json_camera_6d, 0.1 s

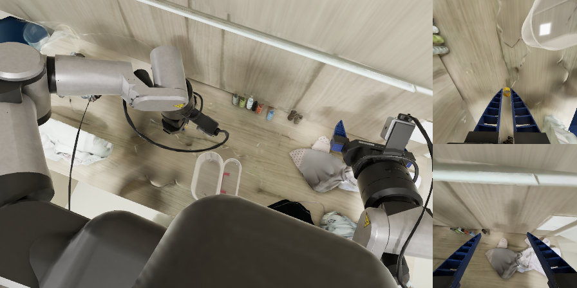R 339 -29 681, 18 -61 77, 97 23 -5, 102. L -97 -58 874, 0 27 96, -46 85 -24, 16. Camera 906, 0 -26 -97
{"right": {"position": [0.339, -0.029, 0.681], "rotation": [0.144, -0.759, -0.634, 0.972, 0.228, -0.052], "gripper": 0.102}, "left": {"position": [-0.097, -0.058, 0.874], "rotation": [0.885, 0.446, -0.130, -0.465, 0.852, -0.242], "gripper": 0.016}}

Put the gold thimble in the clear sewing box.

{"right": {"position": [0.339, -0.029, 0.681], "rotation": [0.144, -0.759, -0.634, 0.972, 0.228, -0.052], "gripper": 0.102}, "left": {"position": [-0.078, -0.024, 0.846], "rotation": [0.873, 0.471, -0.127, -0.487, 0.842, -0.232], "gripper": 0.000}}
